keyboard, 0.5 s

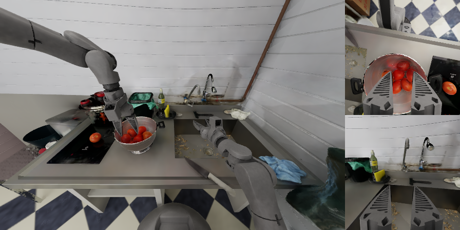R 192 394 531, -14 24 96, 99 0 14, 76. L -229 363 388, 4 100 3, -98 4 -19, 72. Base. Camera 514, 1 54 84, 100 -1 0

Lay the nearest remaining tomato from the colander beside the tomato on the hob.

R> z2 L> d1 f71 s4 e1 l3 x1
